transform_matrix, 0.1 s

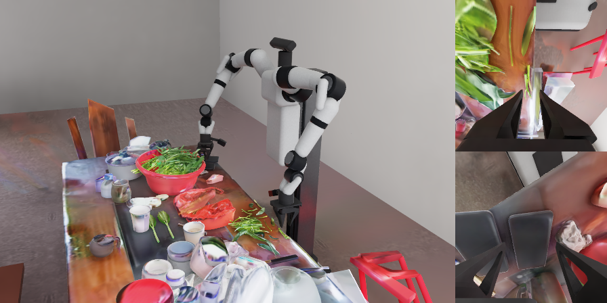R 261 -326 46, 6 14 -99, 44 89 15, 89. L 170 427 48, -2 1 -100, -100 -2 2, 30. Camera 845 1713 860, -31 -89 -34, -94 33 0
right matrix: -0.898 0.437 0.061 0.261 0.441 0.887 0.136 -0.326 0.006 0.149 -0.989 0.046; gripper: 0.089
left matrix: 0.022 -1.000 -0.016 0.170 -1.000 -0.023 0.010 0.427 -0.010 0.016 -1.000 0.048; gripper: 0.030

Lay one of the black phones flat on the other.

right matrix: -0.898 0.435 0.066 0.262 0.440 0.887 0.140 -0.324 0.002 0.155 -0.988 0.045; gripper: 0.090
left matrix: 0.023 -1.000 -0.016 0.170 -1.000 -0.023 0.010 0.427 -0.010 0.016 -1.000 0.048; gripper: 0.029
